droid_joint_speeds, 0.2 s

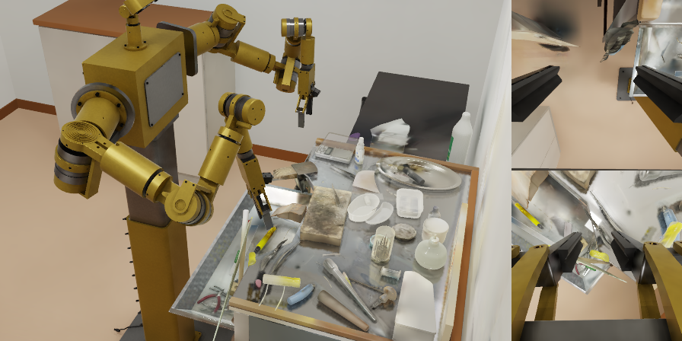R joints -18 66 53 -99 61 127 26, 438 -222 121, 22 10 -97, 63 -77 7, 41. L joints 33 50 -64 -115 -77 136 -69, 353 481 39, 2 -1 -100, -1 -100 1, 91. Camera 867 -1473 1190, -28 78 -56, 94 34 0

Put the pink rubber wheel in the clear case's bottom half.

[-0.26, -0.64, 0.22, -0.24, 0.17, -0.04, 0.26, 0.51, 0.00, 0.00, 0.00, 0.00, 0.00, 0.00, 0.00, 0.00]
